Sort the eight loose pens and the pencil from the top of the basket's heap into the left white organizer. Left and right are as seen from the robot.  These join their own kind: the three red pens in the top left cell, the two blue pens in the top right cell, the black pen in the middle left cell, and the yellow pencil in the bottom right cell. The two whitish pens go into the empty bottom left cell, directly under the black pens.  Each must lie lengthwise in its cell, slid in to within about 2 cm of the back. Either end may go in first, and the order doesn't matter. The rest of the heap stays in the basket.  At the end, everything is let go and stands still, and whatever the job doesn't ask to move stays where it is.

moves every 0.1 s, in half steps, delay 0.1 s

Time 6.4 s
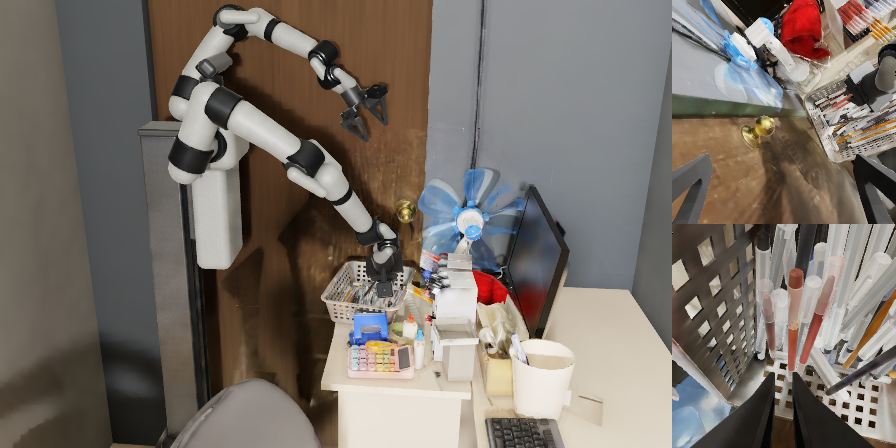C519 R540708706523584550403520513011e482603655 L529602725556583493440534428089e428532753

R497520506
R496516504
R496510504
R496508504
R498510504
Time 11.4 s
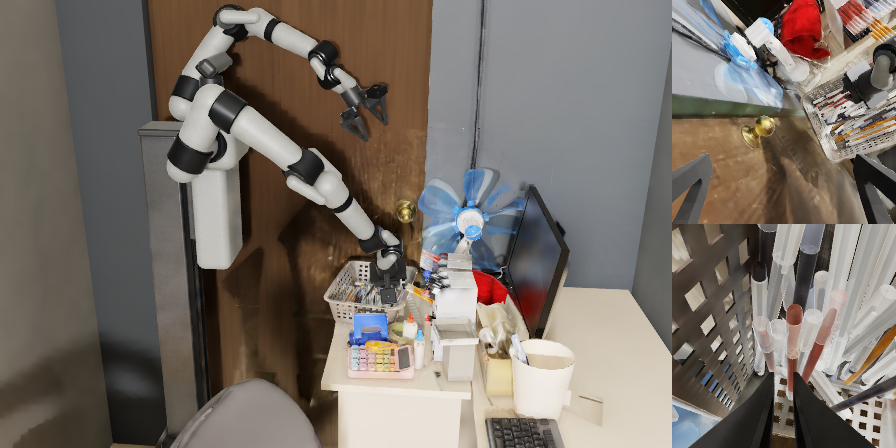C519 R542712706523584550403520513011e481609658 L529602725556583493440534428089e428532753

R496500504
hold
hold
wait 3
R498504502
R498508502
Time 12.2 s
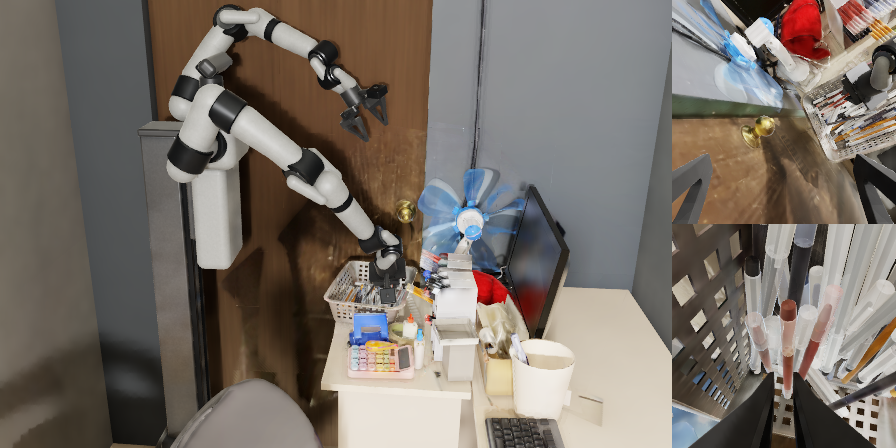C519 R542712707522583550403519512011e481609659 L529602725556583493440534428089e428532753

R496510502
R496512500
R500510500
R500508500
R498504502
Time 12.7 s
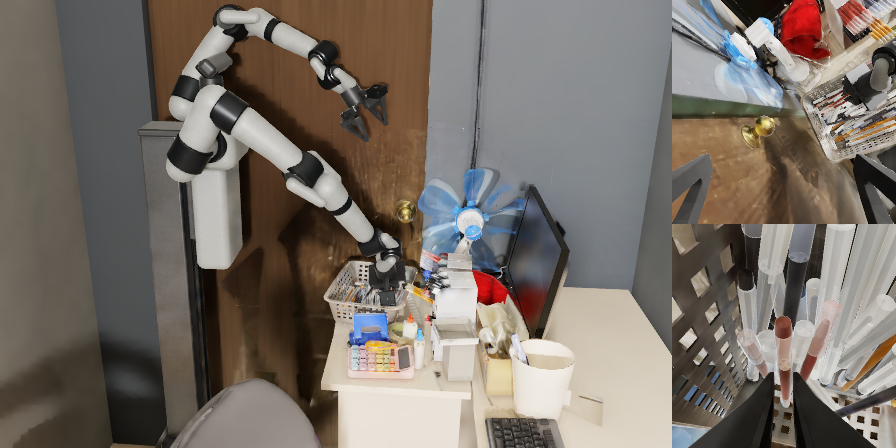C519 R541714707523583550403519512011e481611660 L529602725556583493440534428089e428532753

hold
hold
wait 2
R498500502
R498498504
R501498506
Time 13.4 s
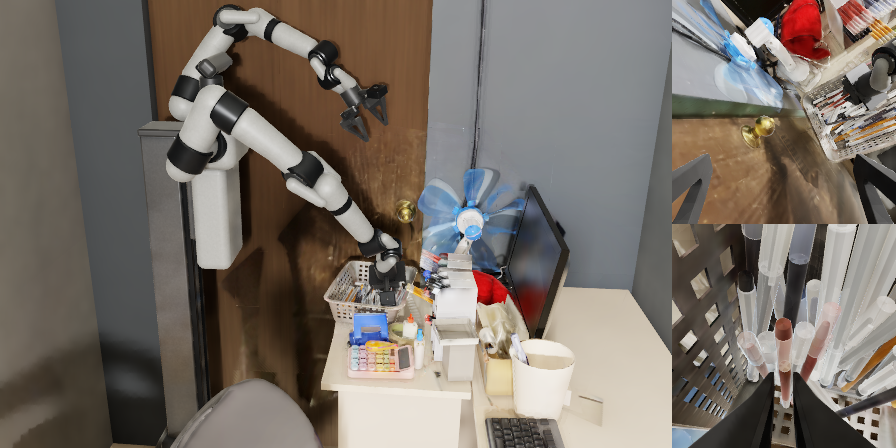C519 R541714707523583550403519512012e481611660 L529602725556583493440534428089e428532753

R501498508
R503498510
R503498506
R504502502
R504506498
